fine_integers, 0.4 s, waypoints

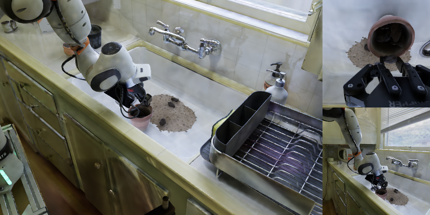R 588 30 130, 40 9 -91, -21 98 0, 31. Camera 91 -843 918, 43 64 -63, 83 -56 0
58763,2997,13009,-2946,27068,591,3064

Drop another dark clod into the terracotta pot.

57527,3875,14039,-2999,26960,503,6142
